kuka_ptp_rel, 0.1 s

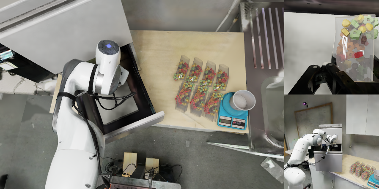R joints -4 30 5 -84 18 108 58, 674 73 196, -10 33 -94, 91 41 5, 61. Camera 438 -208 952, 24 12 -96, 3 -99 -11

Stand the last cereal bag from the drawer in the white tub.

PTP_REL {A1 -0.25, A2 -2.05, A3 -0.21, A4 -0.95, A5 -0.40, A6 -1.07, A7 0.10}
